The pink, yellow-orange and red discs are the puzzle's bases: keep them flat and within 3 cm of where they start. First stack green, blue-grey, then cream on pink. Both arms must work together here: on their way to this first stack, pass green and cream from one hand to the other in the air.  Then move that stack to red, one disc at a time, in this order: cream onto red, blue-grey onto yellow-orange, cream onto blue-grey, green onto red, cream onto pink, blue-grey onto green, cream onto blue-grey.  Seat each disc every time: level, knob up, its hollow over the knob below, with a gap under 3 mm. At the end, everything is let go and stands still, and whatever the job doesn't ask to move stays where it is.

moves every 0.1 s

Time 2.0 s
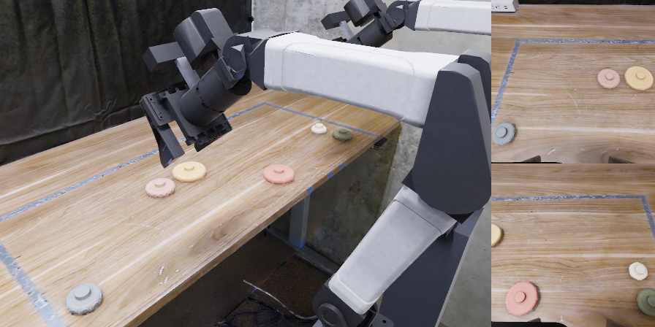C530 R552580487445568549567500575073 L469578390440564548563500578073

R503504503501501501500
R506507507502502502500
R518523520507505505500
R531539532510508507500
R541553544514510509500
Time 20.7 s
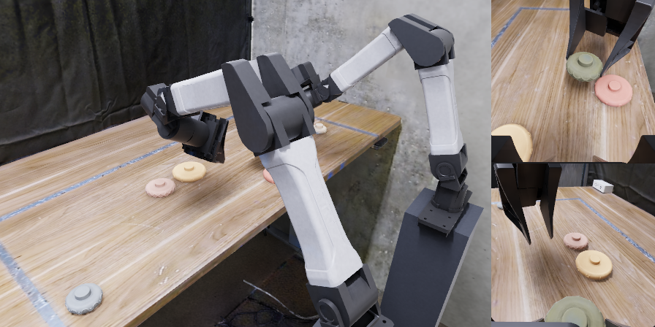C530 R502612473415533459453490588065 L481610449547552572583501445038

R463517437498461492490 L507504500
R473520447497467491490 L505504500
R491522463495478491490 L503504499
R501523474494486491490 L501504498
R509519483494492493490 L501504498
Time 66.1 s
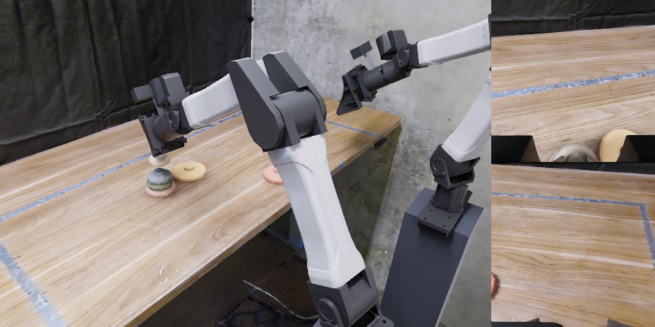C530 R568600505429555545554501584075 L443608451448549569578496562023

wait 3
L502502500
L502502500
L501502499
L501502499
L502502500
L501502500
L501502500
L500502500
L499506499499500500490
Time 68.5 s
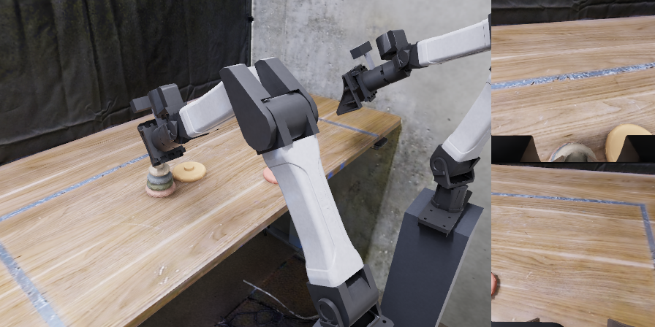C530 R568600505429555544554501584075 L442616451448552568578496563023

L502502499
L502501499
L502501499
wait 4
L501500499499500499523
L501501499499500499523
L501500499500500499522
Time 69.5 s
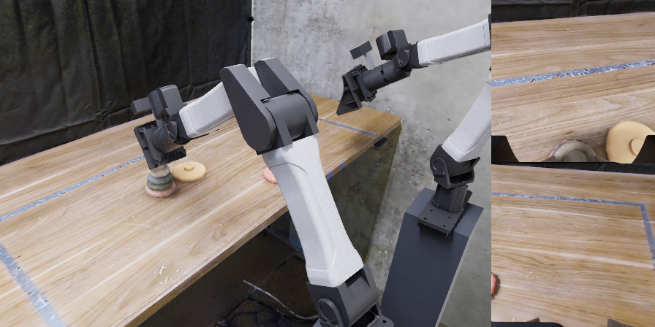C530 R568600505429555544554501584075 L442617451448554567578496563044

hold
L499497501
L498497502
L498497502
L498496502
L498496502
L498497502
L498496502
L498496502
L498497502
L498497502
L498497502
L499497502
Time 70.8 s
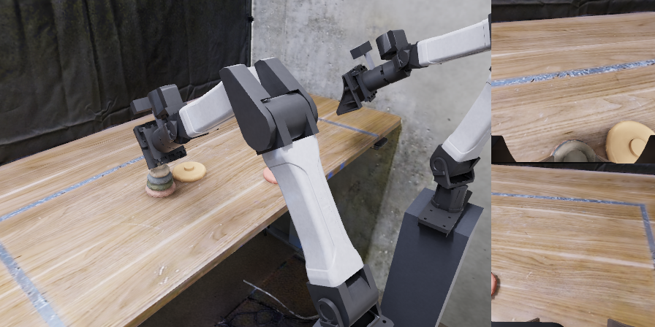C530 R568600505429555545554501584075 L442616451448553567578496563045

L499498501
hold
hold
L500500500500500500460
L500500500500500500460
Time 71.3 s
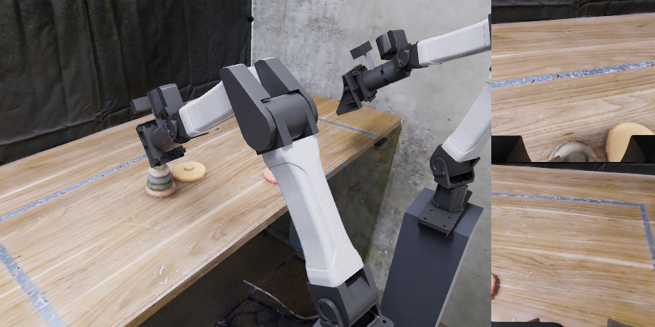C530 R568600505429554545554501584075 L442616451448553567578496563027

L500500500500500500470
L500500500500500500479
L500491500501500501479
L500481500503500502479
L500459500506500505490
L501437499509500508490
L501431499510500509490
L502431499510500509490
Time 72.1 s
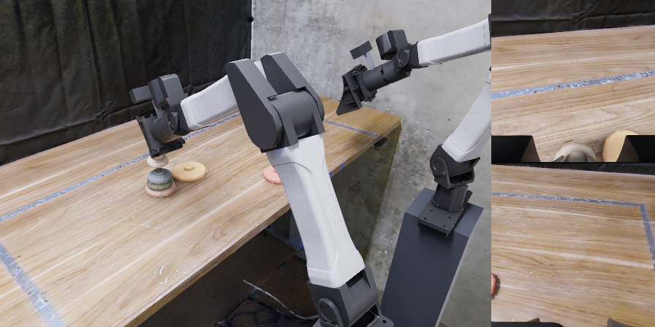C530 R568600505429554545554501584075 L442607451446548570578496563023

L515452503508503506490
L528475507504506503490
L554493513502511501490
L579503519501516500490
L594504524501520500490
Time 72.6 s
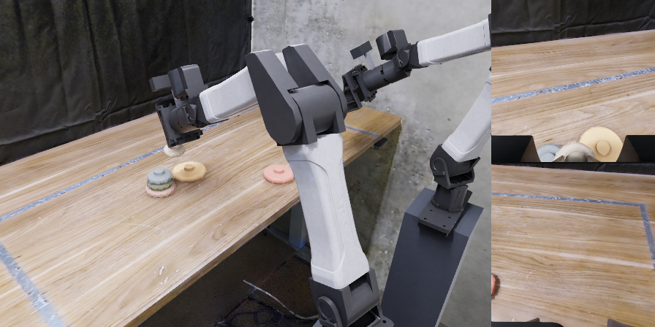C530 R568600505429554545554501584075 L457604455453546575584496555023

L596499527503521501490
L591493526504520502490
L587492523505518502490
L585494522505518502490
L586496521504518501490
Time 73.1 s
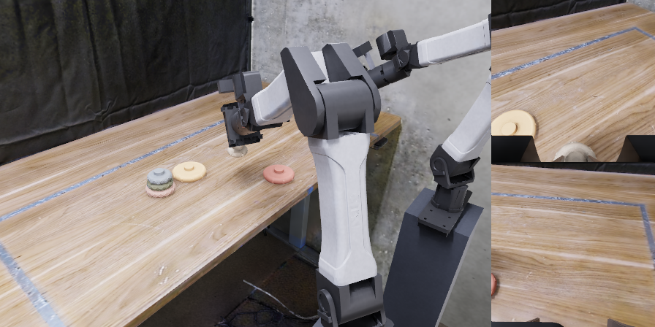C530 R568600505429554545554501584075 L495609466477547585596496529023

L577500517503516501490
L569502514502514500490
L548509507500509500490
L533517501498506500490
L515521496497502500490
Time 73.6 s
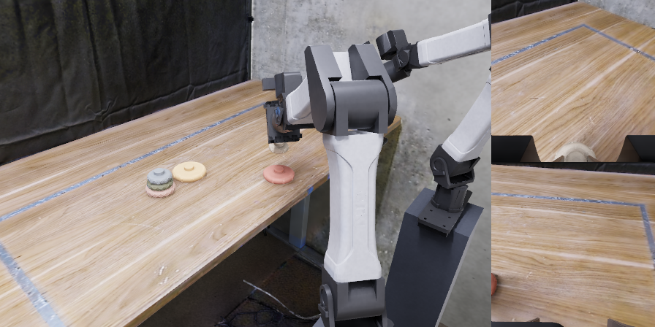C530 R568600505429554545554501584075 L519610471492546588599495511023

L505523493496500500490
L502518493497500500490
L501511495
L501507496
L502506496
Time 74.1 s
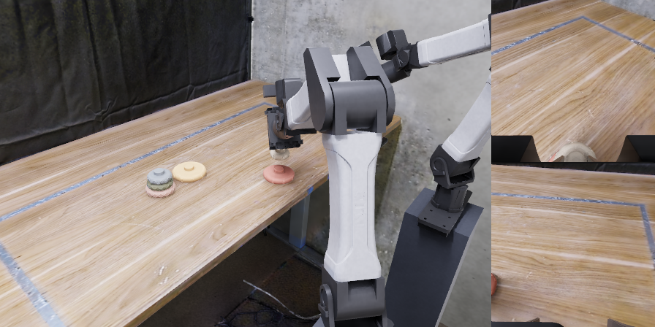C530 R568600505429554545554501584075 L520614470493548587599495511023

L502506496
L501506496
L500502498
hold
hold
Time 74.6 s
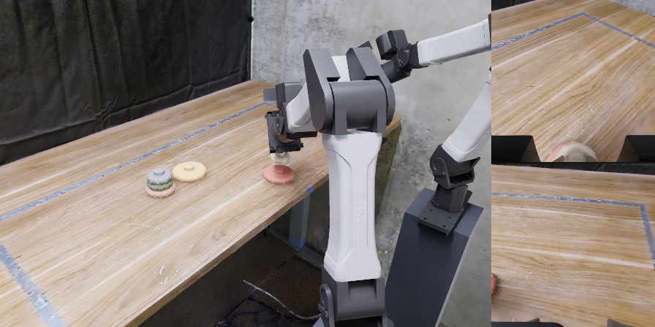C530 R568600505429554545554501584075 L520616469493549587599495511023

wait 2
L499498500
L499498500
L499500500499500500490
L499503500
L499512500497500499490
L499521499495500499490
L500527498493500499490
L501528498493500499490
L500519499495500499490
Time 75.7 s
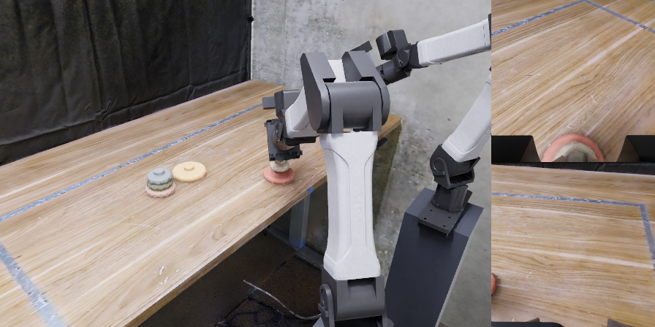C530 R568600505429554545554501584075 L520622469493553584599495512023

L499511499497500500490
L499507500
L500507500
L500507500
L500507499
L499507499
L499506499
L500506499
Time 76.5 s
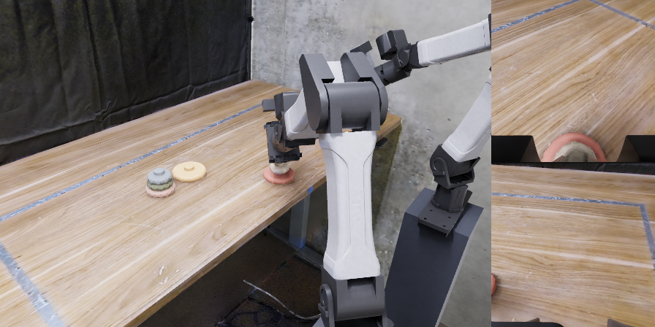C530 R568600505429554545554501584075 L519624469493554584599495512023

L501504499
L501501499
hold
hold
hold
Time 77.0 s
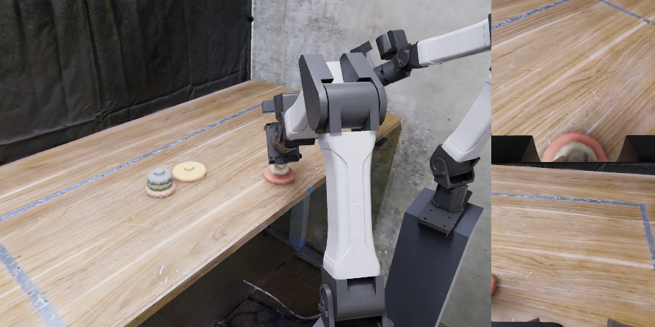C530 R568600505429554545554501584075 L519624469493555583599495512023

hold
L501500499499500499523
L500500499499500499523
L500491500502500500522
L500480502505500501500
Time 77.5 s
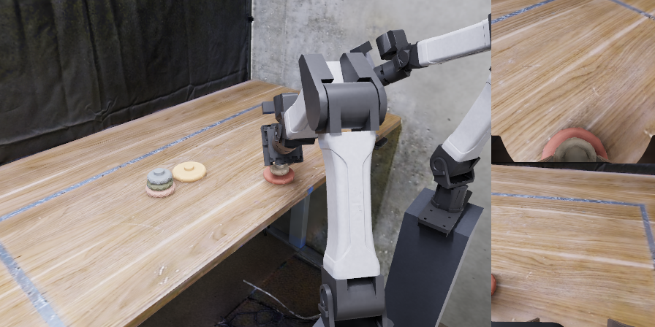C530 R568600505429554545554501584075 L520625468493557582599495512045

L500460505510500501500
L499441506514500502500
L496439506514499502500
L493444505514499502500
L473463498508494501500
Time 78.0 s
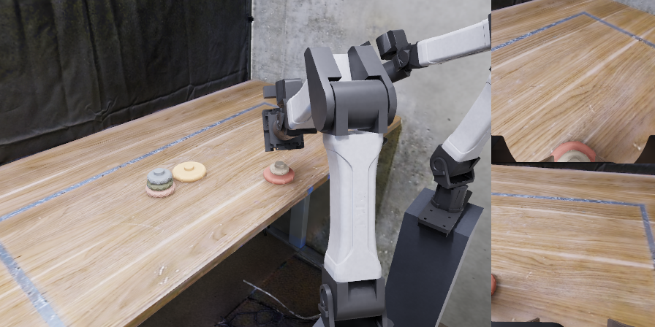C530 R568600505429554545554501584075 L519614469492549587599495512044

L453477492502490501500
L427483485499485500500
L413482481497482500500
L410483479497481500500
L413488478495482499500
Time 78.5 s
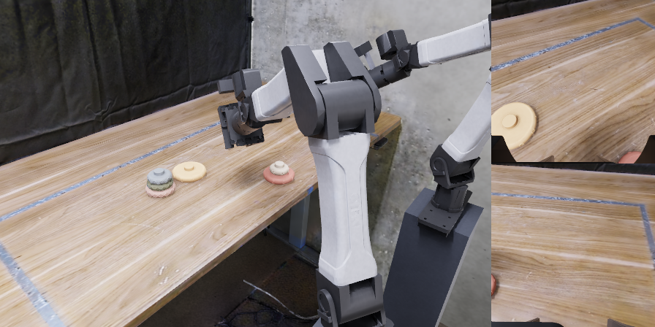C530 R568600505429554545554501584075 L488608462473552581594496535044

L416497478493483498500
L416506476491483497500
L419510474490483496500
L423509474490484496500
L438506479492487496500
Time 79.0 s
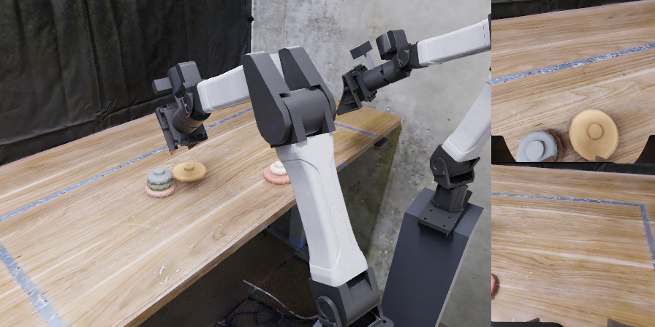C530 R568600505429554545554501584075 L453608455457560567583496556044

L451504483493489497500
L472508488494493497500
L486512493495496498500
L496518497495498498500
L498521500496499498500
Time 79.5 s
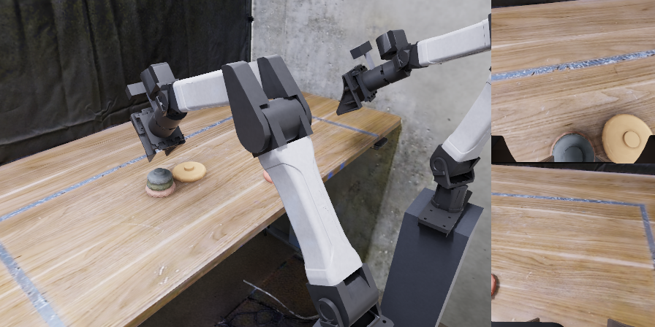C530 R568600505429554545554501584075 L443612450454567559578497563044

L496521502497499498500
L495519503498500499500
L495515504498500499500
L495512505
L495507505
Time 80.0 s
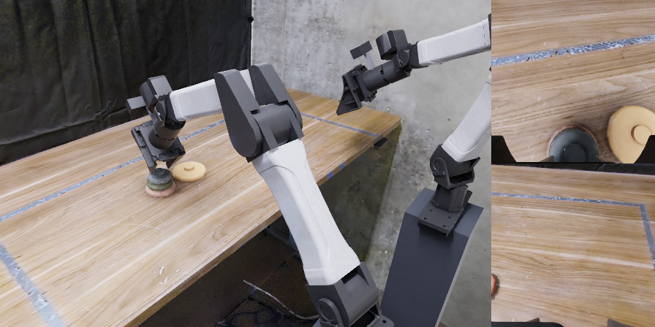C530 R568600505429554545554501584075 L443620450457571555577498563044

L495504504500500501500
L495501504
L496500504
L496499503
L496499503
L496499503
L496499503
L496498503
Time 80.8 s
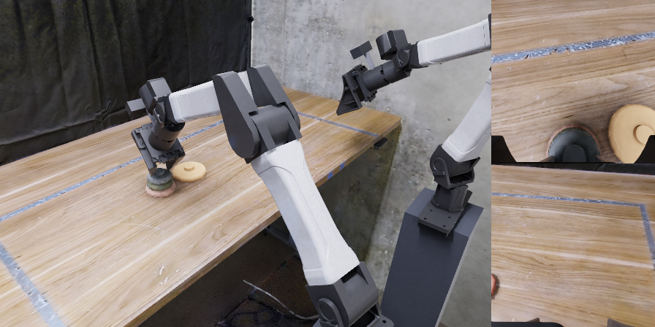C530 R568600505429554545554501584075 L443621450458572555578498563044

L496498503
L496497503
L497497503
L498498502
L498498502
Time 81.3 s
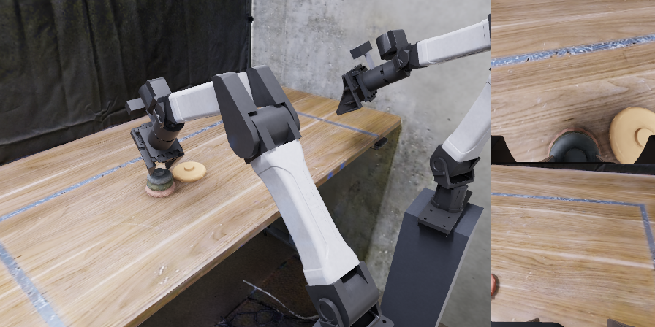C530 R568600505429554545554501584075 L442621451457571555578498563044

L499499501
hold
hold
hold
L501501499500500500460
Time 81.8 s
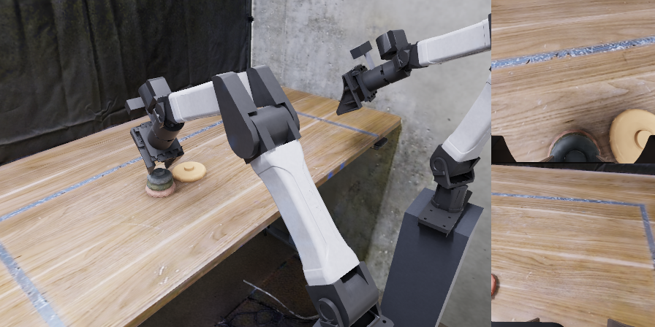C530 R568600505429554545554501584075 L442621451456571556578498563038

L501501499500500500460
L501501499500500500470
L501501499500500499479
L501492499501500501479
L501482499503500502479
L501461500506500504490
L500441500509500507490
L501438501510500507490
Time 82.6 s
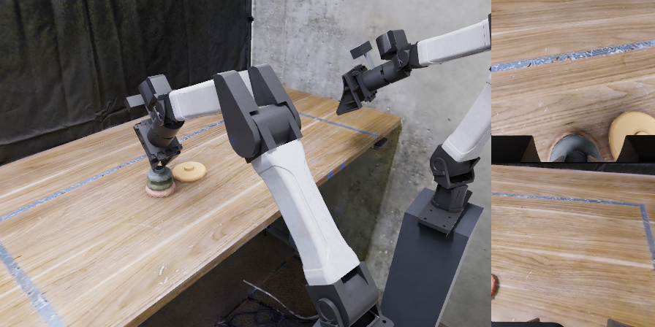C530 R568600505429554545554501584075 L441617452455569557578498563023

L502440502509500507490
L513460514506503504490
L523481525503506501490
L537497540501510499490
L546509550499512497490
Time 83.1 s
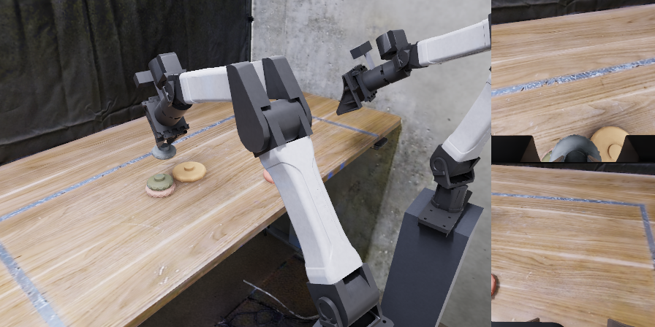C530 R568600505429554545554501584075 L447606460455562564581499558023

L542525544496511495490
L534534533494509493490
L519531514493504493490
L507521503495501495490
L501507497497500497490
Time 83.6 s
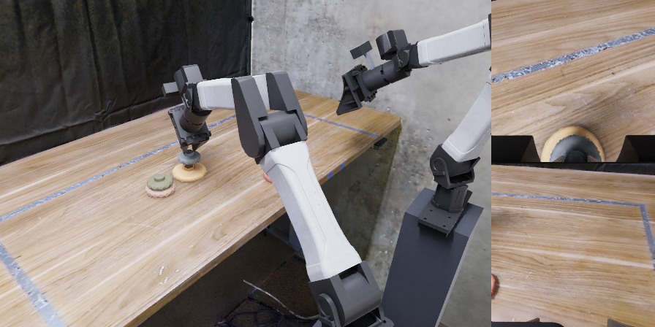C530 R568600505429554545554501584075 L458618472465569564587498550023

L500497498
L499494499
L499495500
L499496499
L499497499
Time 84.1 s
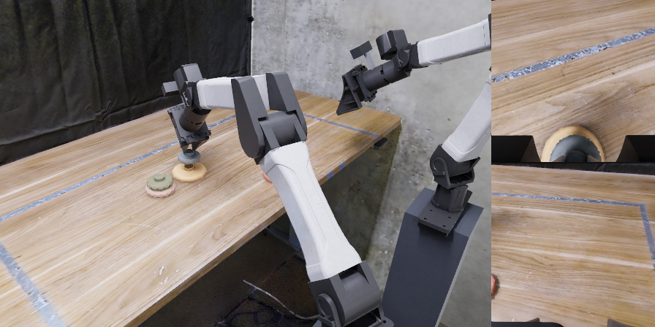C530 R568600505429554545554501584075 L458617472465568564587498550023

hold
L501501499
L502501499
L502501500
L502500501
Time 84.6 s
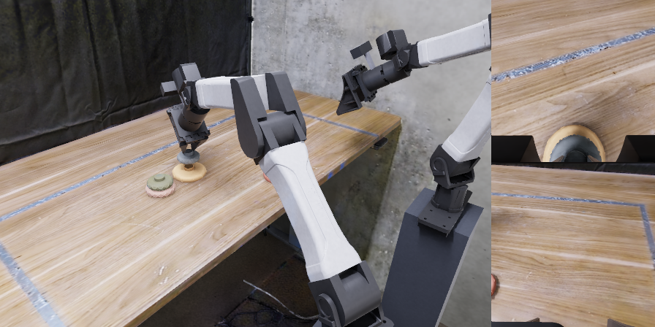C530 R568600505429554545554501584075 L458617471465569563587498550023

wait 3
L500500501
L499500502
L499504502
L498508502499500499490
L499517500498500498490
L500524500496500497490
